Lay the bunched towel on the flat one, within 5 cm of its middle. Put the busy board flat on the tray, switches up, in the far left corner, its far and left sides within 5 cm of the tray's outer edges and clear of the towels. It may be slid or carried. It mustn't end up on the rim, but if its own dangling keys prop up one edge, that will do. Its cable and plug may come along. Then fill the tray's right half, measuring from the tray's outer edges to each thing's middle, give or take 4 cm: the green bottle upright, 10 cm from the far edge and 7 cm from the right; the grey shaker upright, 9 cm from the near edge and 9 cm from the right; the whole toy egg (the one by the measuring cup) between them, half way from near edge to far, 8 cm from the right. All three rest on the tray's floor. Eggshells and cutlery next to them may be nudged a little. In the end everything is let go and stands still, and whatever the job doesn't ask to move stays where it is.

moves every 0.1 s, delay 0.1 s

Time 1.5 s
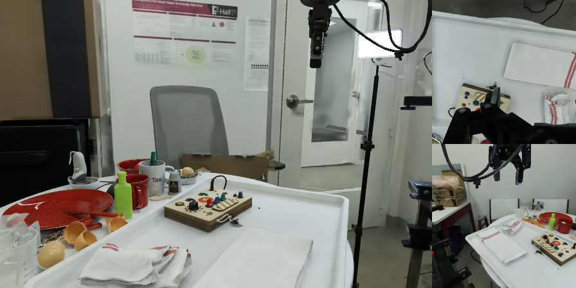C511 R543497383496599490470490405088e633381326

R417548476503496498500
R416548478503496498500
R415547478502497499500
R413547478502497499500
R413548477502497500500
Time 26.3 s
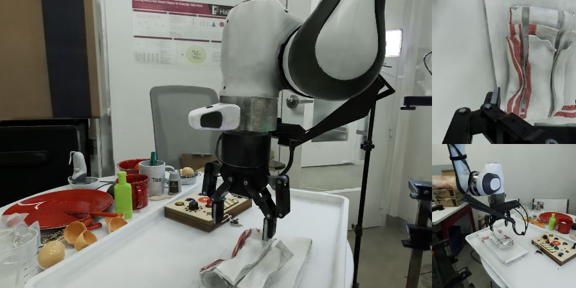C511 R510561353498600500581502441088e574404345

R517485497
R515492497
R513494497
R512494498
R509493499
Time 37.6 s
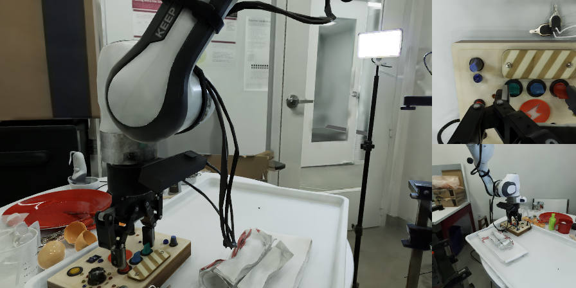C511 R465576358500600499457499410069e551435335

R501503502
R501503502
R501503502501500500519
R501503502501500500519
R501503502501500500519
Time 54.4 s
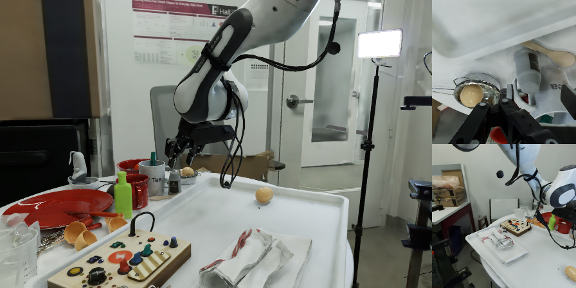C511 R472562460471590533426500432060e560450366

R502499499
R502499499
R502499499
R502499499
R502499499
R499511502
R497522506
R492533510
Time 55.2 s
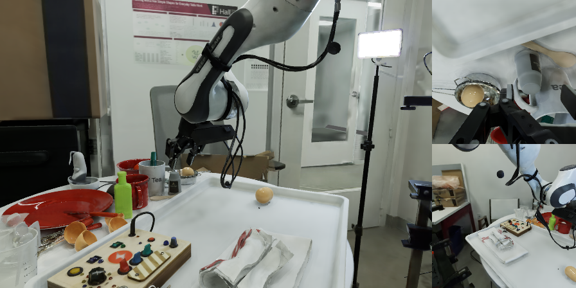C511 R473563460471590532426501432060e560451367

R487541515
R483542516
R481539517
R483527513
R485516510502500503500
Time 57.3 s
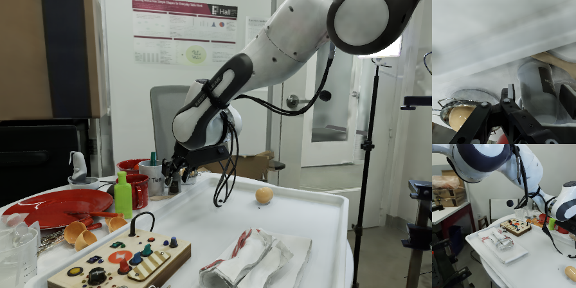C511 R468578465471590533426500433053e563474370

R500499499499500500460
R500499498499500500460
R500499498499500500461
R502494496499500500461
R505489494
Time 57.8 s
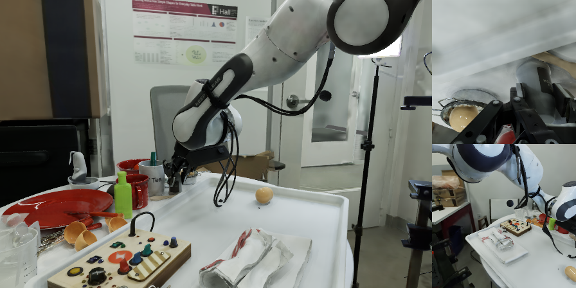C511 R468578465471590533426500433039e563473370

R509483490
R512478486
R513474483
R514473480
R518463478
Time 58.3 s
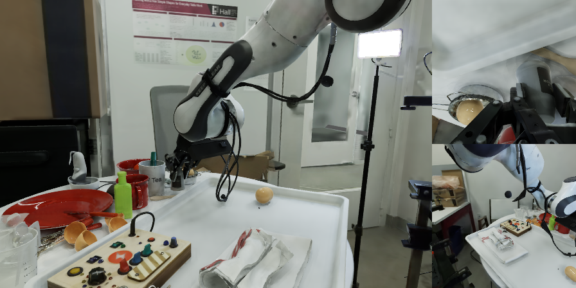C511 R471573464471590532425500434039e562464370

R522454476
R536454472501502500490
R549458468500506499490
R569473463500511499490
R584486461500516499490
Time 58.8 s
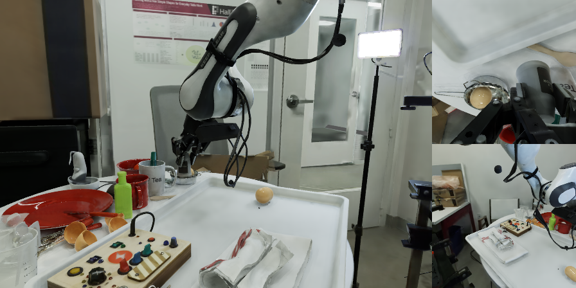C511 R478560459472590533423499437039e561444366

R595495461501519499490
R600499461501521499490
R600498461502522499490
R598496461502522500490
R595494462502522500490
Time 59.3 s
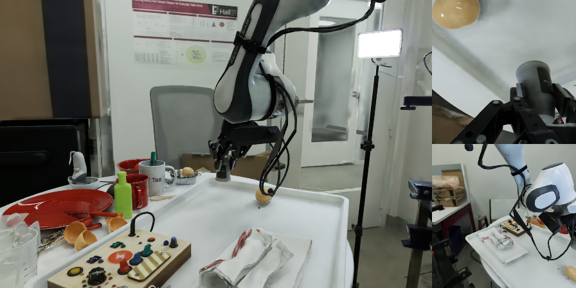C511 R509562449482591538410500457039e564427360

R593493463502522500490
R592492465502522500490
R591492466502521500490
R586493468503521501490
R582494470502520501490
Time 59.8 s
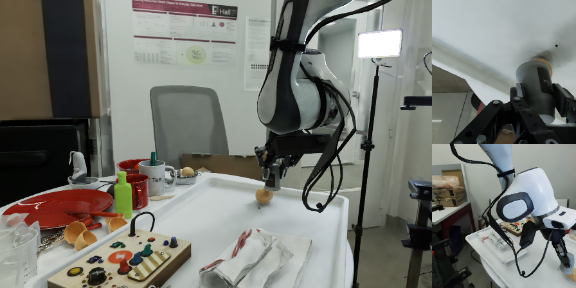C511 R543564437495591541401501484039e568419357

R564500476502516502490
R548506482502512502490
R527516489503507502490
R513525494503503502490
R504528499503501501490
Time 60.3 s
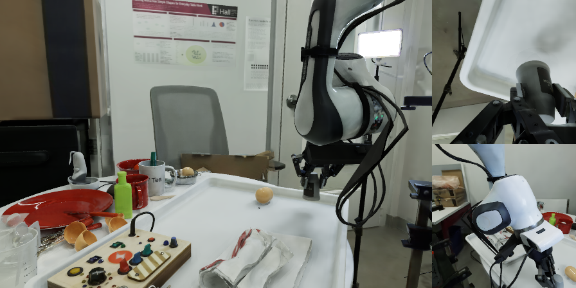C511 R565568429502591541400501503039e572417362

R500530502504499501490e488532514
R497521505504499501490
R495513507504499501490
R496505508504498501490
R495500509504498501490
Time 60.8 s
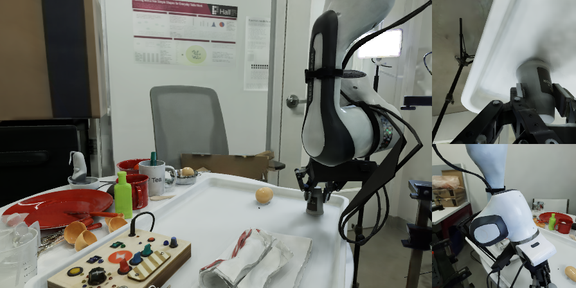C511 R566576427503592540400501505039e570424366

R496499508504498501490
R497499508504498501490
R498500506503499500490
R499501504
R499501502
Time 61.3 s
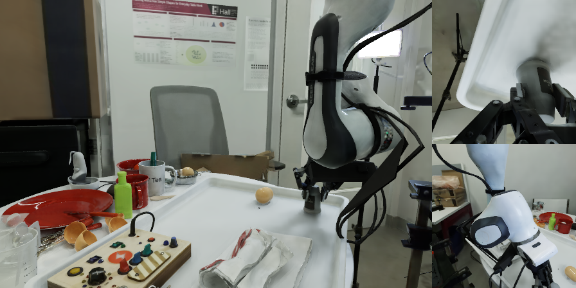C511 R565576429502590543400500503039e570425366

hold
hold
hold
hold
hold
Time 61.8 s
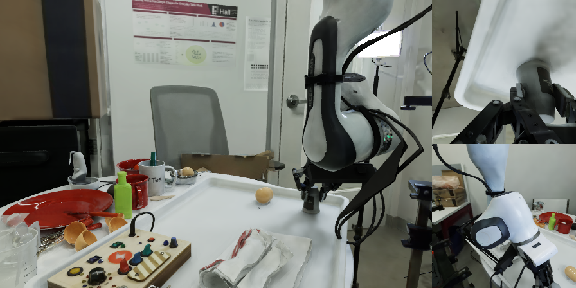C511 R565576429502590544400500503039e569426366

hold
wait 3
R501499499500500500528
R501499499500500500528
R501499499500500500528
R501499499500500500521
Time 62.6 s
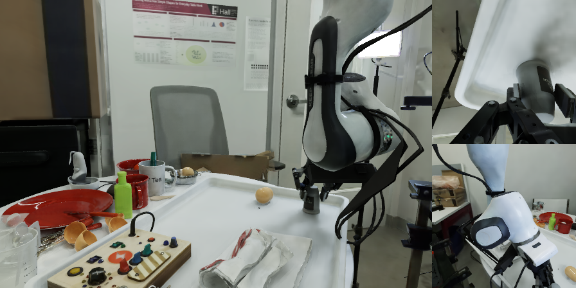C511 R565576429502590544400500503050e569425366

R501488494500499500512
R500477488
R497457478
R493439470499498500500
R476437468498493500500
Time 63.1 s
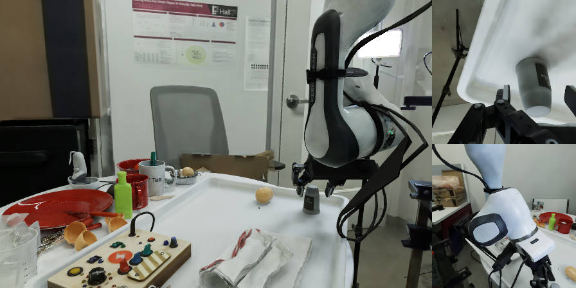C511 R565572428501589545400500502067e569422362

R460442467496488499500
R439459475494484499500e504463444
R425473483494481498500
R417484491494479497500
R411491497495477496500
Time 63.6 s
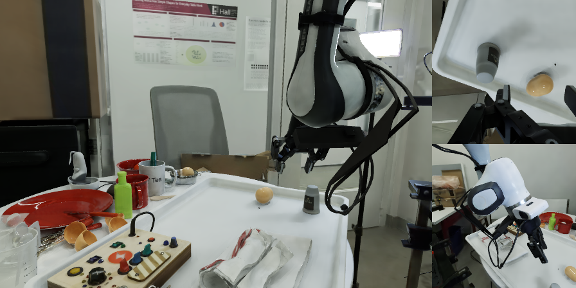C511 R545555419494590543401500487067e569409344

R409494503495476496495
R408497507496476496495
R408500509497476496495
R407502509497476495500
R406503508497475495500
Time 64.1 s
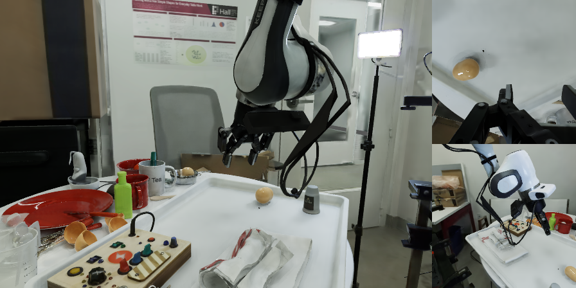C511 R510550418484592535409499460061e566411337

R404503507497475495500
R402504507497475496500
R402504508497476496500
R401505509497476497500
R401505510497476497500
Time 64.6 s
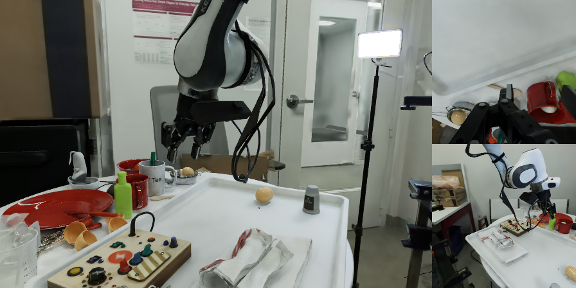C511 R476547417478594527424501435061e559420340

R410506510497478497496
R420506510497480498500
R441508510498485498500
R458508509498489499500
R475508508499493499500
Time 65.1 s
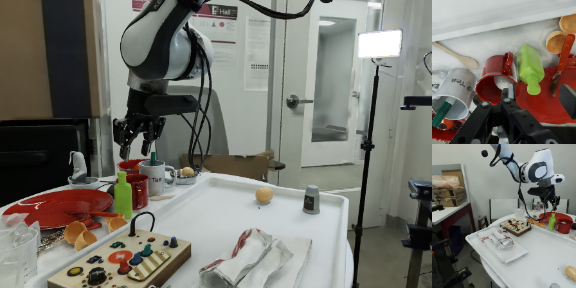C511 R448546418475595519440500420057e554436347

R485507506499495499500
R492505504499496499500
R495503503499497499500
R497502502498497498500
R498502502498497498500
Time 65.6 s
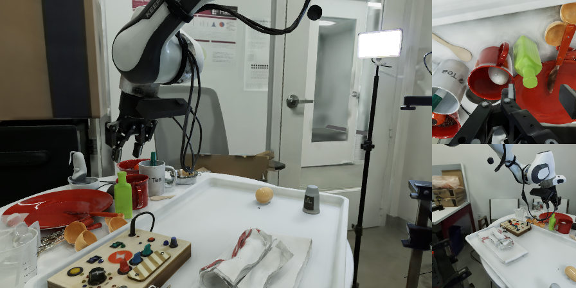C511 R444548420474595519443501418057e553442349

R498501502
R498501502
R499502500
R499502499
R500501498
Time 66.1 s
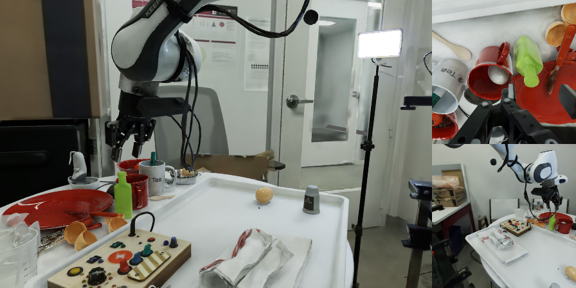C511 R443548421475595517445500417057e553444351

hold
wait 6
R498509502
R495518504
R492528506
R489536509
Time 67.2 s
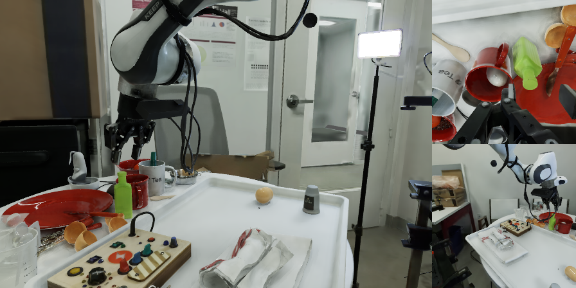C511 R443550420475595516445500416057e553446351

R487537510
R486535510
R488524508
R490513506500502502500
R492505504500502502500
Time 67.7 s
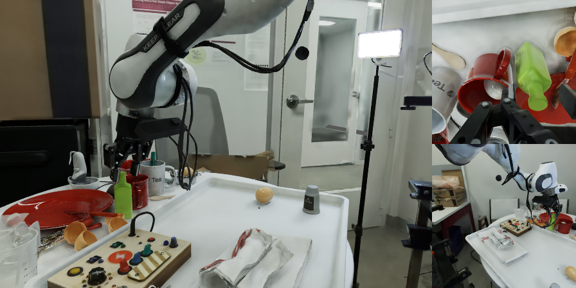C511 R441561422476596516446501416057e552459353

R494501503
R495500502
R497501501
R498502501
R499503501
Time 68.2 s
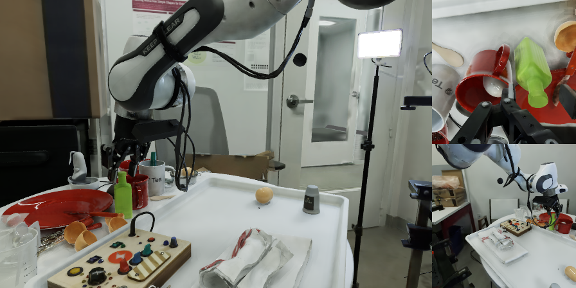C511 R440561423475595517445500416057e552462354

R499503500
hold
hold
hold
hold
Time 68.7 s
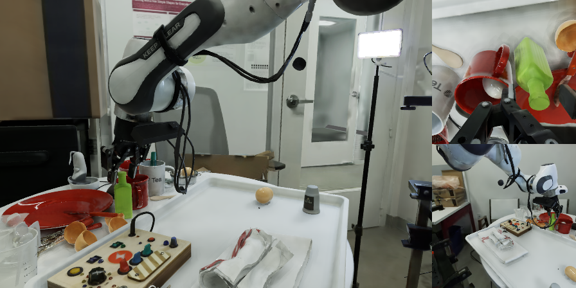C511 R439562423475595517445500417057e553463354

hold
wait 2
R501499500500500500460
R501499500500500500460
R501499500500500500460
R501499500500500500460
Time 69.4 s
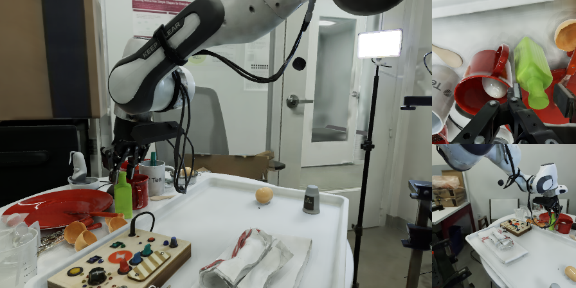C511 R439562423475595517445500417040e553463354

R501499500500500500465
R501499500500500500475
R501499500500500500479
R501499500500500500480
R505488497500500500480
R510477494
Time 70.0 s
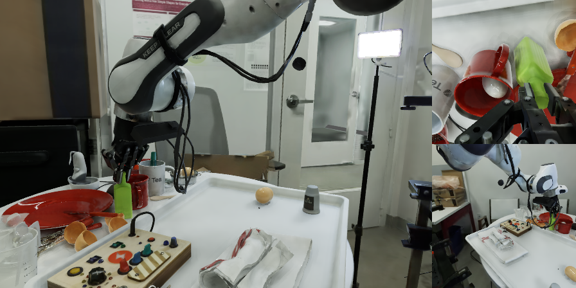C511 R439562423475595517445500417020e553462354

R517457489
R522440483
R532432482
R542431483
R557448498500501499490
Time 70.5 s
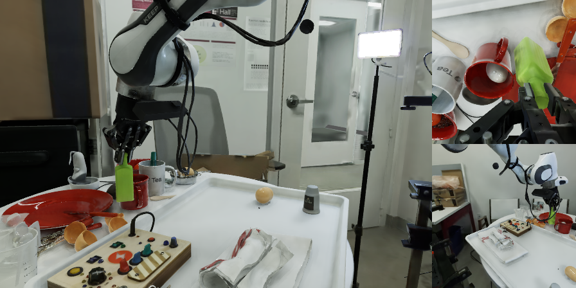C511 R442547421474595517444499417020e553445351

R568466512500503499490
R577490530501505499490
R581506542501506500490
R582515550501507501490
R579517553500507501490
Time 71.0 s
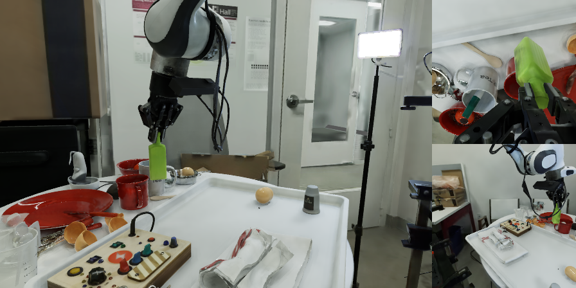C511 R464538429477596518440501420020e561425351

R576516552500507502490
R571513551500507503490
R568511550500507504490
R566511550500507504490
R554513542501506504490
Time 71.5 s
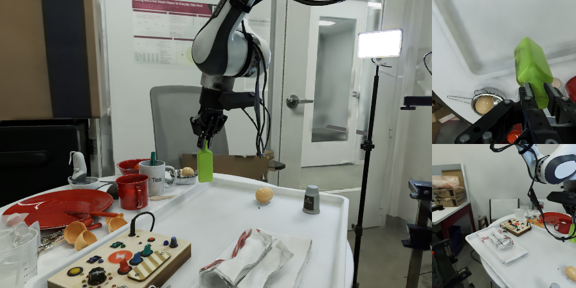C511 R494546451480596520432502427020e568423362

R543515535501505503490
R525523521501503503490
R511531513502501503490
R501534508502500503490
R498534507503500503490
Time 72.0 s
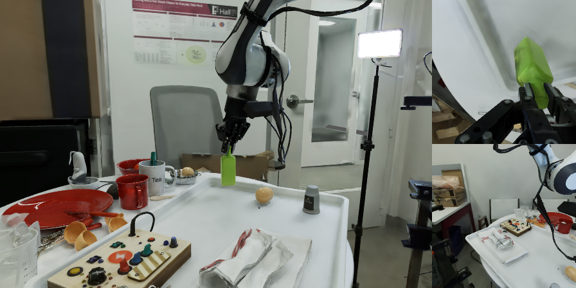C511 R509553460481596519429500430020e573424369

R496524509503501503490
R495513512503501503490
R495505513503501503490
R495501513503501503490
R496500513503501503490
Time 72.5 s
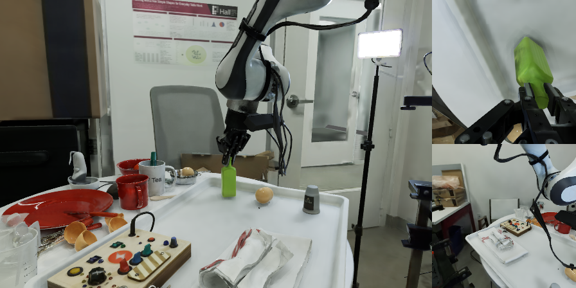C511 R509560459481596520429500430020e572428371

R497501512503501503490
R498503510
R499503507
R499503503
R499501501
